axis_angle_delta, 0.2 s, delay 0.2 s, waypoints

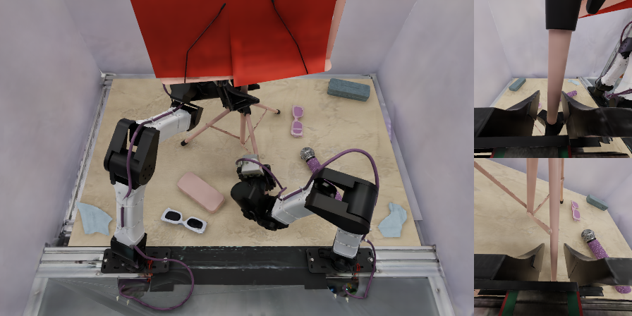R 279 -74 80, 98 -12 -18, -5 -94 34, 46. L 405 -45 301, -4 -97 23, -100 6 6, 46. Camera -165 8 944, 49 0 -87, 0 -100 0

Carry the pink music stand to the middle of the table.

right position: -1.4 0.4 1.0; rotation: -0.59 0.07 -0.81 0.8; gripper: 4.6
left position: 0.0 2.5 0.4; rotation: -0.28 0.49 0.83 0.5; gripper: 4.6
